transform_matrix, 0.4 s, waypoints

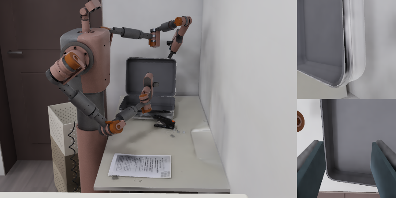R 322 294 249, 6 100 4, 0 4 -100, 32. L 428 521 378, -39 46 -80, 5 88 48, 78. Camera 518 -1776 879, -10 93 -34, 99 10 0
right matrix: 0.998 0.004 0.057 0.322 -0.057 0.037 0.998 0.294 0.002 -0.999 0.037 0.249; gripper: 0.032
left matrix: -0.921 0.048 -0.386 0.428 -0.147 0.876 0.460 0.521 0.360 0.481 -0.800 0.378; gripper: 0.078

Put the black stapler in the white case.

right matrix: 0.973 0.164 -0.160 0.327 0.196 -0.233 0.953 0.172 0.119 -0.959 -0.259 0.178
left matrix: -0.921 0.047 -0.386 0.428 -0.148 0.876 0.460 0.521 0.360 0.481 -0.800 0.378
